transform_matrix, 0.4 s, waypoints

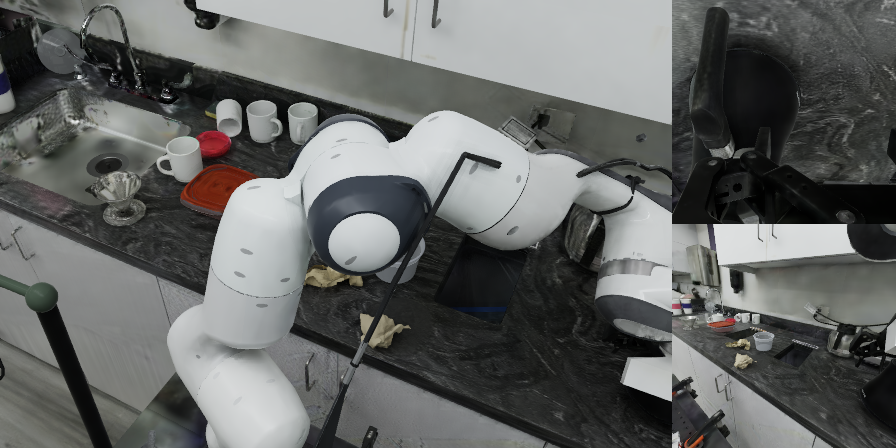R 396 -503 155, 37 6 -93, -6 100 4, 88. Camera -344 -322 986, 65 33 -68, 46 -89 0
matrix: -0.927 -0.063 0.370 0.396 -0.044 0.997 0.059 -0.503 -0.373 0.038 -0.927 0.155; gripper: 0.088

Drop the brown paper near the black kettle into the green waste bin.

matrix: -0.941 0.197 0.276 0.404 0.203 0.979 -0.008 -0.332 -0.272 0.048 -0.961 0.141
